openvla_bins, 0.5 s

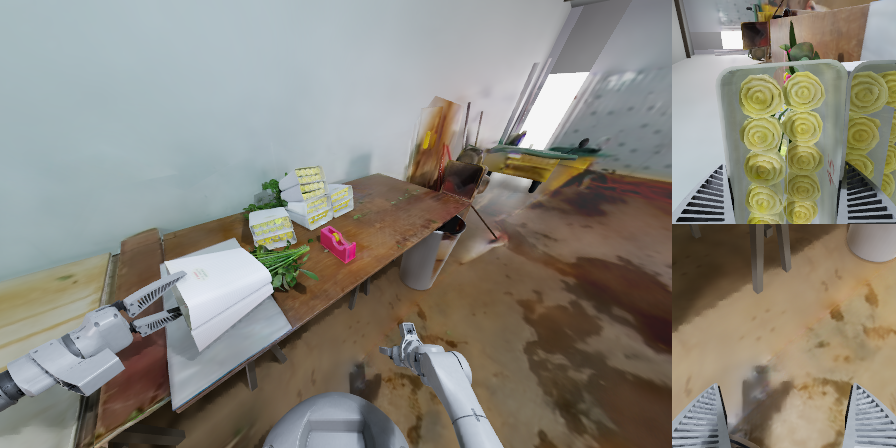R 249 520 778, 0 48 88, 100 1 -1, 119. L -404 180 502, 47 -32 82, -16 88 44, 104. Base. Camera 642, 2 -84 -55

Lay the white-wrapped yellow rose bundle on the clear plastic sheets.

128 128 128 128 128 128 255 125 146 128 126 133 131 137 128 128 128
